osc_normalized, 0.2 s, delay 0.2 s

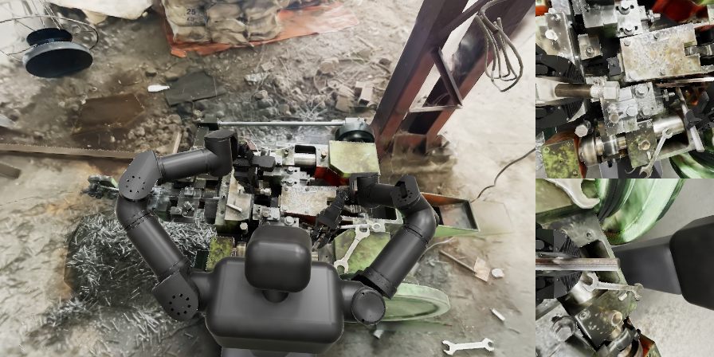R 276 -163 20, -62 33 -71, 47 88 -1, 16. L 432 100 154, -6 -25 -97, -97 22 0, 21. Camera -179 20 1173, 55 2 -84, 6 -100 1

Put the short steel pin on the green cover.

[-0.019, 0.008, 0.099, -0.098, -0.201, -0.010, 1.00, 0.000, 0.000, 0.000, 0.000, 0.000, 0.000, 1.00]
